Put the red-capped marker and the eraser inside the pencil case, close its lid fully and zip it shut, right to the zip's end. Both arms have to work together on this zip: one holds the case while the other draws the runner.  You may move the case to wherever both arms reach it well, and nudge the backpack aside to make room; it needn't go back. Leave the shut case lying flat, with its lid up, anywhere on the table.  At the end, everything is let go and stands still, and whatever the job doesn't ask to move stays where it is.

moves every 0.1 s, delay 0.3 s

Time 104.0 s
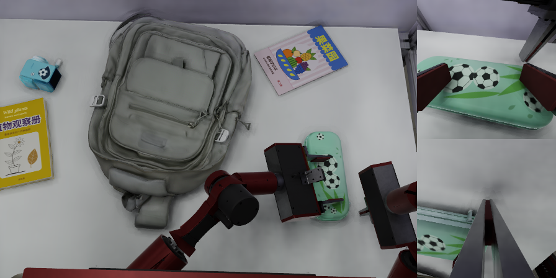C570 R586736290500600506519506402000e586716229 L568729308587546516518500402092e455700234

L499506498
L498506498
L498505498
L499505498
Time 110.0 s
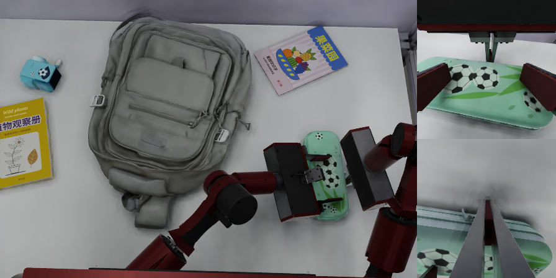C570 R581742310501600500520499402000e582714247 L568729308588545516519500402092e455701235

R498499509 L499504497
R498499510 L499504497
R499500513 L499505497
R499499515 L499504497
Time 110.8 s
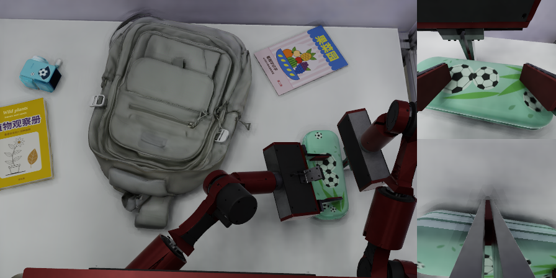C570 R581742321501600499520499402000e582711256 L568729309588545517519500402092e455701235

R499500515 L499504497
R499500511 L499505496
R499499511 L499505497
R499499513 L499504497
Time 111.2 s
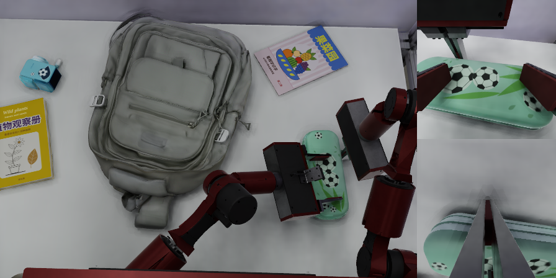C570 R580742327501600500520499402000e582710261 L568729309588545517519500402092e455701234

R501500512500494500500 L499504497
R503500512500488501500 L499505497
R502500510500484501500 L499504497
R500500508500483500500 L499504497
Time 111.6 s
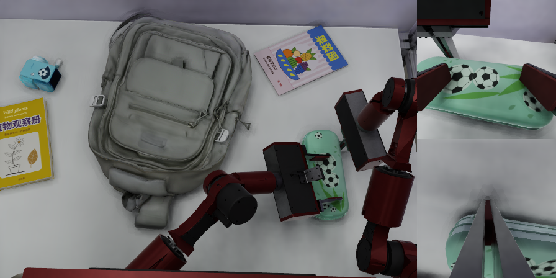C570 R580741331500600500523499403000e582709264 L568729309588545517519500402092e455701234

R500500508500482500500 L499505496
R500500508500482501500 L499505497
R499499507500482501500 L499504497
R497499507500482500500 L499504497
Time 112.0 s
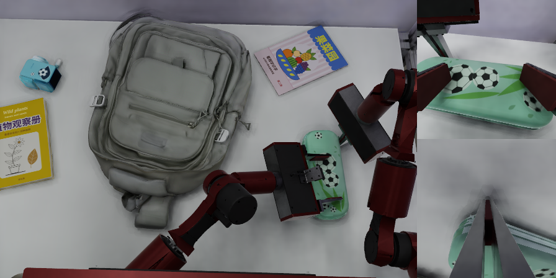C570 R580741335499600499546500411000e586707268 L568729309588545517519500402092e455701235

R497500507500482500500 L499505497
R497500507499482500500 L499504497
R496499507499482500500 L499504497
R496499506500482501500 L499505497
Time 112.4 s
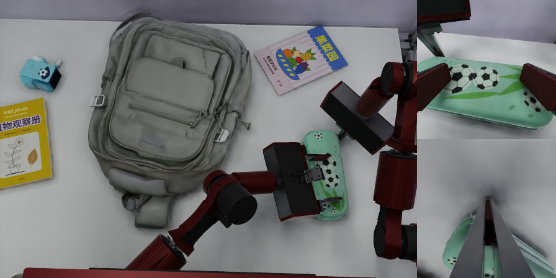C570 R579741338499600498572500430000e591706272 L568729309588545517519500402092e455701234

R496500506500482501500 L499505497
R495500506499482500500 L499504496
R495499505500482500500 L499504497
R494499505500481500500 L499505497
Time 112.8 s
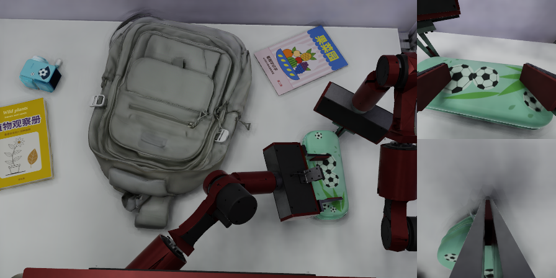C570 R577741340499600497588500453000e594704275 L568729309588545517519500402092e455701234

R494500505499482500500 L499504497
R494500504499482500500 L499504497
R494500503500482500500 L499505497
R493500504500482500500 L499504497
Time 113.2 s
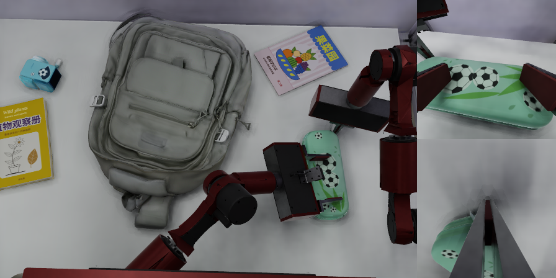C570 R575741342500600496597499477000e596703278 L568729309588545517519500402092e455701234

R493500503499482500500 L499504497
R493499502499483500500 L499505497
R495499501500490500500 L499505497
R495500500500497500500 L499504497
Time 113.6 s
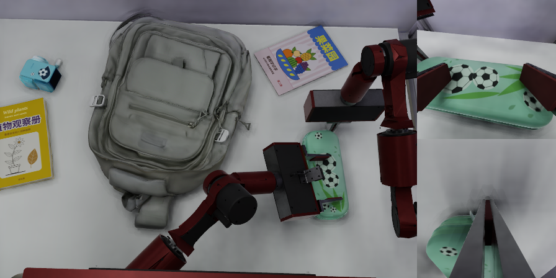C570 R572742344502600495600499508000e598701281 L568729309588545517519500402092e455701234

R495500500499498500500 L499504497
R494499500 L499504497
R494499499 L499505497
R495500499500499500500 L499505497
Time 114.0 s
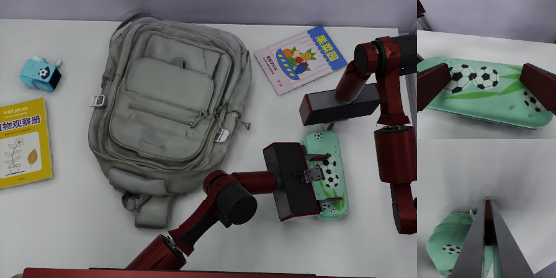C570 R570741344502600494598499518000e598700283 L568729309588545517519500402092e455701234

R496500499 L499504497
R496500499499499500500 L499504497
R496500500 L499504497
R496500500 L499504497
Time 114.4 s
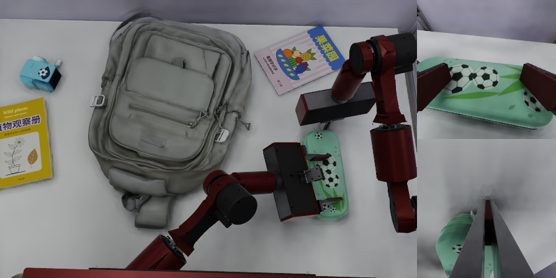C570 R568741344502600495598499519000e596700283 L568729309588545517519500402092e455701234

R496500499 L499505497
R497500499 L499505497
R497499500 L499504497
R497500500499500500500 L499504497
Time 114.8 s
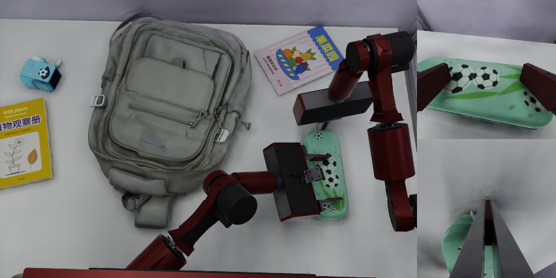C570 R567741344502600494598499520000e595699284 L568729308588545517519500402092e455701234

R496500499 L499505497
R496499499 L499505497
R497500499 L499504497
R497500499499500500500 L499504497
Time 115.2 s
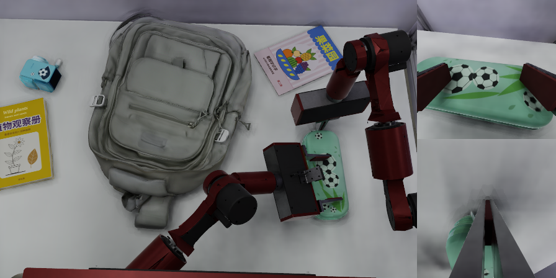C570 R566741344502600493598499520000e594699284 L568729308588545517519500402092e455701234

R498500500 L499505497
L499505497
L499504498
L499504498
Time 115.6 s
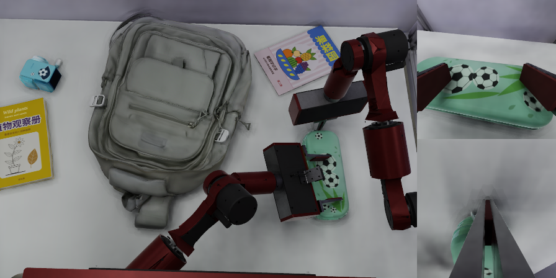C570 R565741344502600492598499520000e594699285 L568729308588545516519500402092e455701234

L499504497
L499505497
L499505497
L499504497
R496500499499494500500 L499504498
R492500499499489499500 L499505497
R491500499499489499500 L499504497
R492499499499489500500 L499504498
R492499498500494500500 L499504497
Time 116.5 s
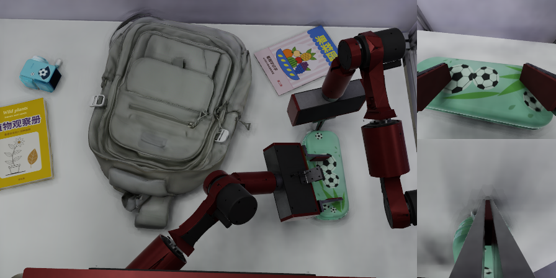C570 R563741344503600492597499526000e593698285 L568729308588545516519500402092e455701234

R492500497 L499504497
R495500498 L499505498
R496501498 L499504498
R495501496499500500500 L499504497
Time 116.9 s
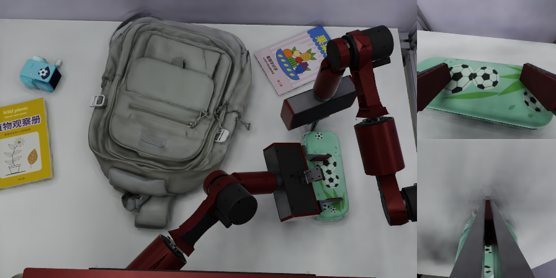C570 R559741343505600491593499537000e591697287 L568729308588545516519500402092e455701234

R494501496 L499505497
R496501498 L499504497
R497501498 L499504497
R497500497 L499504498
